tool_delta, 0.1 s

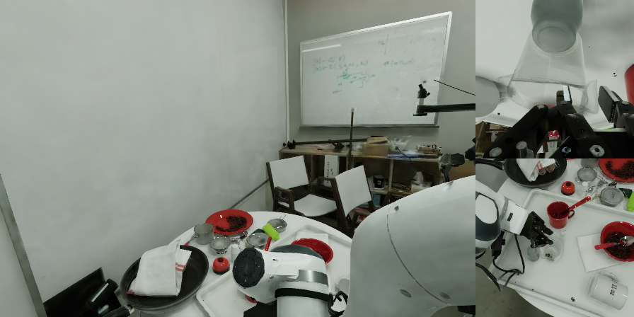R 105 563 560, 32 76 57, -92 9 39, 32. Camera 647, -2 24 97, 100 6 0

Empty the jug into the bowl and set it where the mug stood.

R501499499500500499500
